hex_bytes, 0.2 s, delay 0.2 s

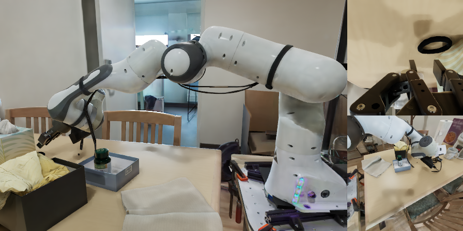R -533 315 830, -73 67 10, -13 0 -99, 31. Camera 363, 0 23 97, 100 -1 0

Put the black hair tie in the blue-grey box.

8427F58687DA8147EAA83
